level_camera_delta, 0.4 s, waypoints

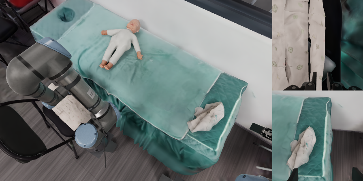R 496 602 87, 23 89 39, 87 0 -49, 87. L -500 1138 482, 0 100 0, 65 0 76, 21. Camera 1004, 0 92 40, 100 0 0

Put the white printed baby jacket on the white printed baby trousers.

R500500500500500500501 L500499500500500500519
